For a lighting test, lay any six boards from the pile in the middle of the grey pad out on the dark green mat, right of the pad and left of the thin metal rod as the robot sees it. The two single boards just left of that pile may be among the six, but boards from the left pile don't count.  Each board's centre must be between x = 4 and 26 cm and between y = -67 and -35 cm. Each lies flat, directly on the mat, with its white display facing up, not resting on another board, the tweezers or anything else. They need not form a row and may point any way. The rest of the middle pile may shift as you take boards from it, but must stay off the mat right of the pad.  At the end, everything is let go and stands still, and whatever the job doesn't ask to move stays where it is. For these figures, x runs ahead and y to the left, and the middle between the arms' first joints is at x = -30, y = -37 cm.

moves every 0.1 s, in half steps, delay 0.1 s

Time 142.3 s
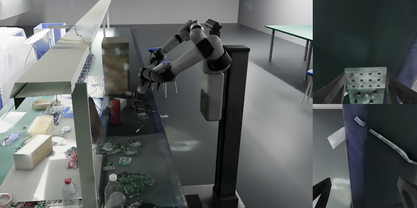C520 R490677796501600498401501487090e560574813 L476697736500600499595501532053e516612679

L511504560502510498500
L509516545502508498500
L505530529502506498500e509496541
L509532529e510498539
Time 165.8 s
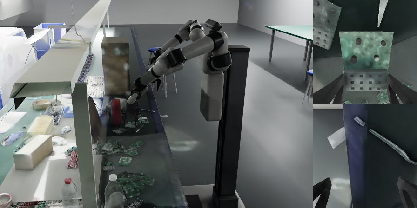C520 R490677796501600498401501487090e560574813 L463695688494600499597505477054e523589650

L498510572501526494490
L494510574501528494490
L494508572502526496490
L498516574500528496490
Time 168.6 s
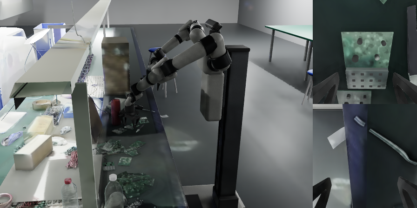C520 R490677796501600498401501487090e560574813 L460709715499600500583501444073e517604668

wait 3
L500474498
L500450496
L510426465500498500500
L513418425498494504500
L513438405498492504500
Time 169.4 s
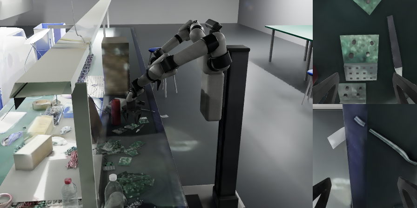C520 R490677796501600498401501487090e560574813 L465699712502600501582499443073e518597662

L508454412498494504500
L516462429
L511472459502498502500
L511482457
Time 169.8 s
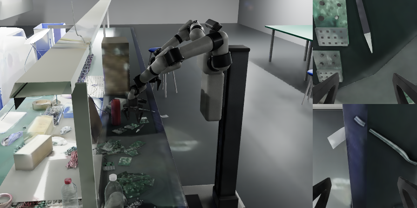C520 R490677796501600498401501487090e560574813 L467692697501600499584499446073e523587651

L519492442500496502500
L525494426
L512492445e523490460
L512492451e525490461
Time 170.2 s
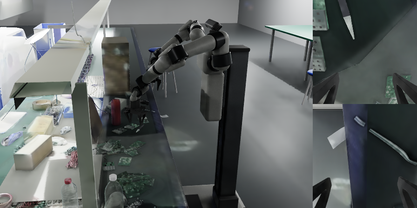C520 R490677796501600498401501487090e560574813 L471691685501600499585499447073e527583644

L518494446502498502500
L528498431502496500500
L516498446
L507492453
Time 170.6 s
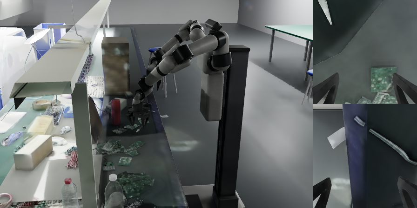C520 R490677796501600498401501487090e560574813 L476692673502600499586498449073e532582638

L513496457
L518502450500498502500
L513502453
L507496473
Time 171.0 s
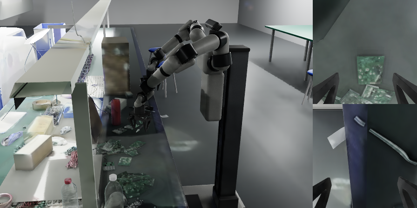C520 R490677796501600498401501487090e560574813 L479692665501600499586499450073e535580634

L504504486
L501512494
L500514496
L501514494
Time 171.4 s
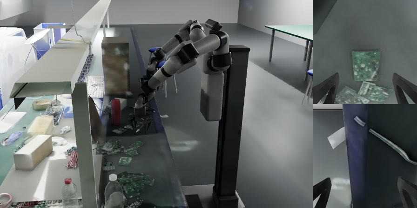C520 R490677796501600498401501487090e560574813 L479693662500600499586500449073e537580633

L502514496
L502512498
L500510498
L500512498
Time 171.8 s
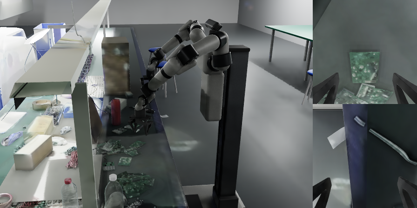C520 R490677796501600498401501487090e560574813 L479695662500600499586500449073e536582633

L500510498
L502506500
hold
hold
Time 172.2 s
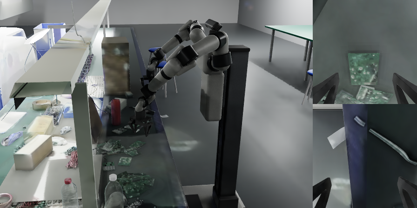C520 R490677796501600498401501487090e560574813 L480696661500600499586500449073e536583633

hold
L496520498500498502500
L492536497
L496544498500496500500
L496540500
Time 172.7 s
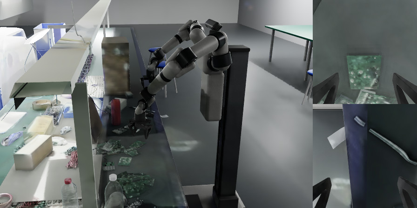C520 R490677796501600498401501487090e560574813 L479702661500600499587500450073e534586633

L494530501
L492524503
L494516503
L494512501
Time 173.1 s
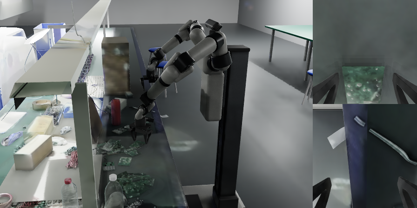C520 R490677796501600498401501487090e560574813 L479708661500600500587499450073e532591634

L494508499
L492508499
L492502501500498502473
L494498501502498502473
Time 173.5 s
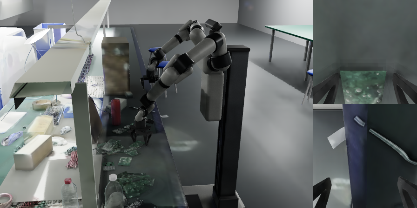C520 R490677796501600498401501487090e560574813 L479710661500600499587499450061e532592634

L494498501502498502486
L494498501500500502493
L496498502500500502493
L496498500500498502493
L496482500
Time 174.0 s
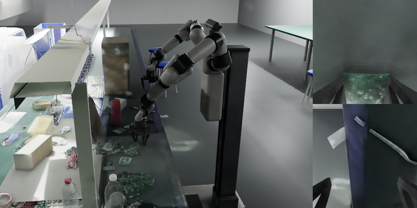C520 R490677796501600498401501487090e560574813 L478710661499600499587500451054e532592634

L498466502
L502448518
L495432528
L495434546
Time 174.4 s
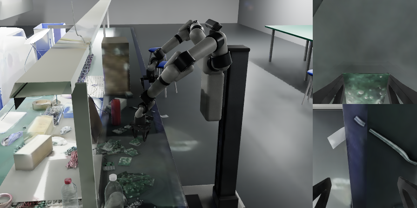C520 R490677796501600498401501487090e560574813 L478702665499600500587501451054e533588634

L496442554
L498464534
L500484516
L504498498
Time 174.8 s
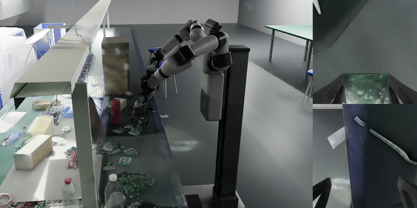C520 R490677796501600498401501487090e560574813 L477694672498600501587502451054e533583636

L504500496
L504500496
L504500498
L502500498
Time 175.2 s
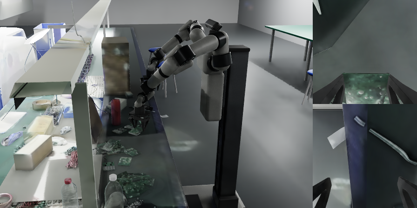C520 R490677796501600498401501487090e560574813 L478694672499600500587501451054e533582636

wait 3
R498500486492500499487 L502496504508498497490
R495502469486500498487 L501494510517496496490
R490502449476500497494 L496490514527492495490
R488506430468500496500 L494490515533490496490
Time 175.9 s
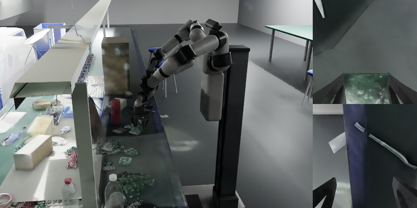C520 R489677791503599488401502488076e559575813 L477691674501600510588504453054e535583634

R487506424466500498500 L501494512535488494490
R487506424466500498500 L498494514537488494490
R491504453480500498500 L495496507523492497490
R491504453480498498500 L495498507521490496490
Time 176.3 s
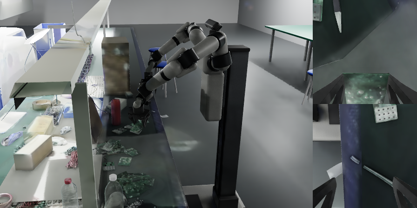C520 R487678777505595468401501487076e555578813 L478690677504595531591509460054e537586629

R487504436470500497500 L498492518531490493490
R490504450478500499500 L497496510523492497490
R494506449478500497500 L500500502523490497490
R489502436470500497500 L498492516531490493490
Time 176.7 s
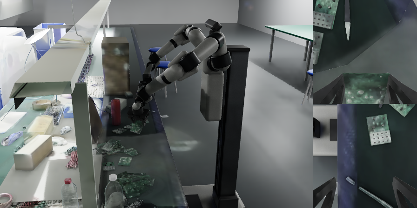C520 R486679768507588453401501488076e551582813 L478688680506588547594512467054e538589627

R491504453478500497500 L497496508521492496490
R494506449478500497500 L500498504521492494490
R489502438470500499500 L498492516533490494490
R489502452478500499500 L499498506523492497490
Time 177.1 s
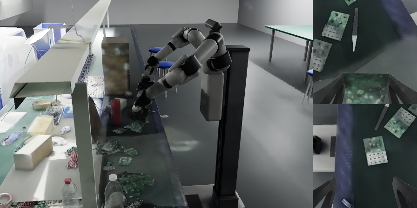C520 R483679757508578438401500487076e548587813 L477685684505577564596514475054e539593625

R494504447478500497500 L504502504521492494490
R487502436470500497500 L498492514531490493490
R491504453478500497500 L499498508521494494490
R496506445478500497500 L504502504521494494490
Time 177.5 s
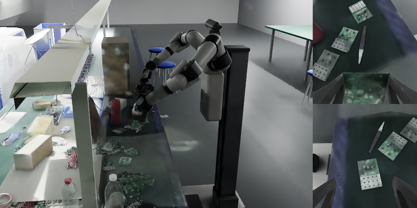C520 R482680746510567426401500487076e543594812 L477684686505566575597513482054e540598623

R491502439470500497500 L498490514531490495490
R492502451478500499500 L499496508523492497490
R498504447478500497500 L504502504521492494490
R489502438470500497500 L497490510531490493490
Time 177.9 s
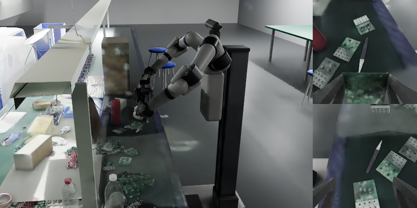C520 R481680737510554417401500487076e540602811 L477681689503552585599513489054e541603622

R492502451478500497500 L497496506521492496490
R500504446476498495500 L503502508521492494490
R491502441470500497500 L498490514531490493490e513544493
R494500449478500497500 L501496508523492495490e511536495
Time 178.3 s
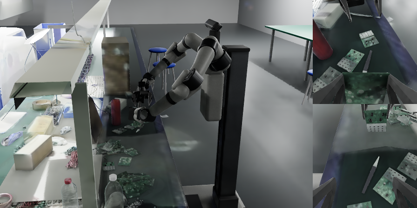C520 R477680727510538408401498488076e537611808 L475678691499534594599511497054e542609622

R502504444478498496500 L507496507521492494490
R492502447474500497500 L504480515527492495490
R492498449476500497500 L501482512523494497490
R501502456480498496500 L501486508521494496490
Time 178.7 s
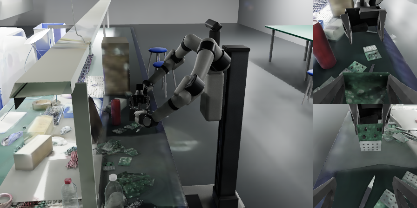C520 R477681716512523403401499488076e534621804 L476676693495521598600506503054e544614621

R494500465482500498500 L499482508520494498490
R492500467484500500500 L501484510518496498490
R500498466484498498500 L501488508514496498490
R499498476488500499500 L499490506510496499490
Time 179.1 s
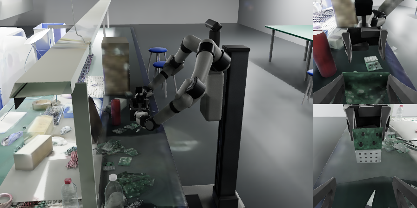C520 R476681710512512402401499488076e533628800 L476673695492509599600503507054e545617621

R496498483492500499500 L500490504510496499490
R496498485494500499500 L498490502508496499490
R495496487492500501500 L500494502508498501490
R497498488492500501500 L500494502506498501490
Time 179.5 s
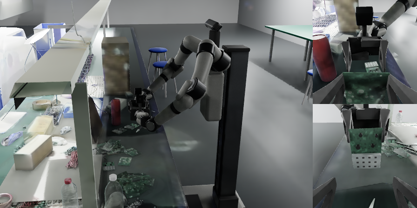C520 R475681707512508401401499488076e532632797 L476671695491505599600502509054e545618621

R499500488494500499500 L500496502506498499490
R499498488494500499500 L500494504508498499490
R497496490 L502496504506498501490
R499498494
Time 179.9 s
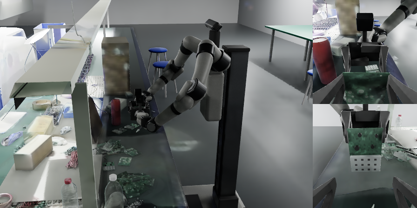C520 R475681705512505401401499488076e532634796 L476670695490502600600501510054e545619621

hold
hold
hold
R502500482496502502500
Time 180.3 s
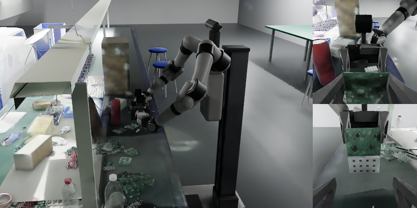C520 R475681705512505401401499488076e532635795 L476670696490501600600501510054e546619621

R504502466494502501500
R503504470
R503502474
R501504478
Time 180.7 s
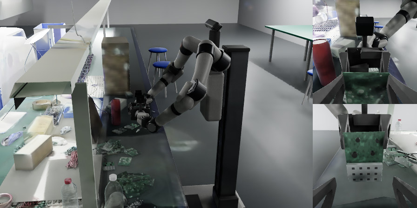C520 R475681700511501401401498489076e532637793 L476670696490500599599501510054e546619621

R502504480500502502500
R503502478
R504504482
R506504485
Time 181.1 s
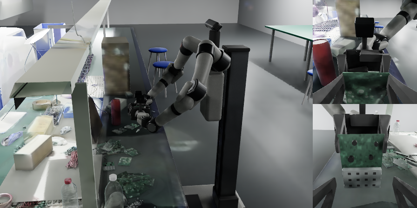C520 R475681696510500401401496490076e531638791 L476670696490500599599501510054e546619621

R503504490
R505504491
R503504488
R503504490
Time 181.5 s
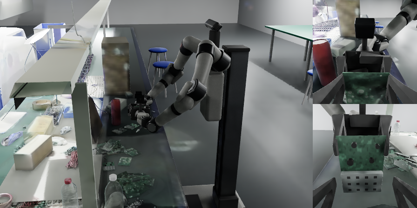C520 R475681695510501400401496490076e531639791 L476670696490500599599501510054e546619621

R503504490
R503504490
R503504492502500498471
R502504496502500498471
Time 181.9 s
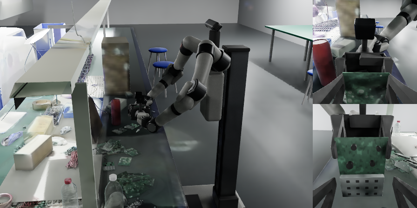C520 R476681693510501400401497490063e531639790 L476670696490500599599501510054e546619621

R502502498500500500484
R500502500500500500493
R502502500500500500493
R502502498500500500493
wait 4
L500502500500500498519
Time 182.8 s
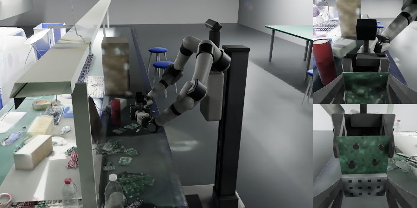C520 R476681693510500401401497490054e531639790 L476670695489500599599501511054e546619621

L500500500500500500519
L500502500500500500514
hold
hold
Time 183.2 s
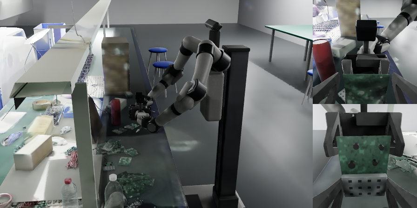C520 R476682693510501401401497490054e531639790 L476670696489500599599501511072e546619621

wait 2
R495500524506498501490 L503502476
R493504547510498501490 L505502452498498498500
R486512567526498505504 L500508434483492492500
R480514570535498508500 L494516427471488489500
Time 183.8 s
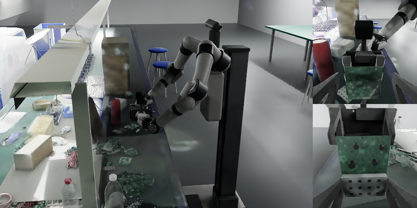C520 R475684700511509401401498489054e531635793 L478672689488503599599498512072e548616619

R474508569539496511490 L493512439465488486500
R476510572539498509490 L490506447465488488500
R480514572541498509504 L492506451465490488500
R480512572541498509500 L492512449465488488500
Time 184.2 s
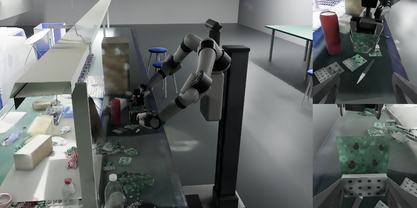C520 R471687713512536408401495486054e530624799 L477675679483528595598491520072e551606616

R478510572539496509490 L492510451465488488500
R475510574539496509490 L492510451465488486500
R477512574541496509504 L492508451465488488500
R480512572541496509500 L492508449465488488500
